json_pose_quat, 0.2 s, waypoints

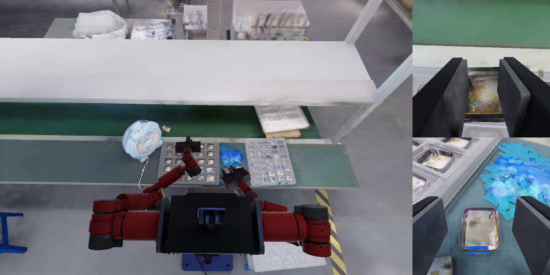R 371 -117 50, 71 37 -59, 46 -89 0, 49. L 551 131 79, 70 4 -71, 4 -100 -1, 22. Camera -99 12 1324, 48 0 -88, 1 -100 0
{"right": {"position": [0.371, -0.117, 0.050], "rotation": [0.109, -0.867, -0.212, -0.438], "gripper": 0.049}, "left": {"position": [0.551, 0.131, 0.079], "rotation": [0.011, -0.925, -0.019, -0.380], "gripper": 0.022}}

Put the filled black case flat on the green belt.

{"right": {"position": [0.373, -0.116, 0.032], "rotation": [0.108, -0.866, -0.212, -0.439]}, "left": {"rotation": [0.010, -0.925, -0.019, -0.380], "gripper": 0.029}}
